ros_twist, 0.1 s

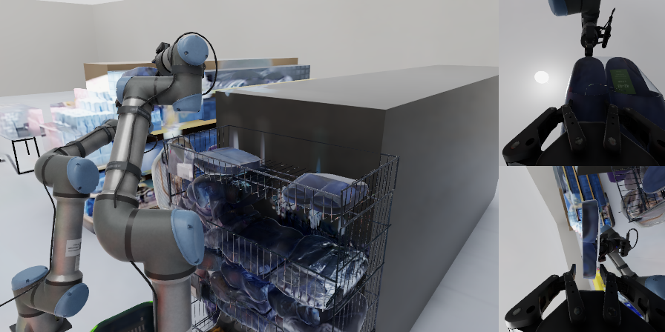R 408 62 1573, 23 95 -22, -26 -16 -95, 52. L 434 210 1510, -1 -53 85, 93 -32 -19, 58. Camera -279 -1003 1648, 69 65 -31, 68 -73 0

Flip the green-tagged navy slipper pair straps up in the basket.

right_twist: {linear: {x: -0.016, y: -0.053, z: 0.012}, angular: {x: 0.00, y: 0.00, z: 0.00}}
right_gripper: {position: 0.052}
left_twist: {linear: {x: 0.000, y: 0.000, z: 0.000}, angular: {x: 0.00, y: 0.00, z: 0.00}}
left_gripper: {position: 0.019}
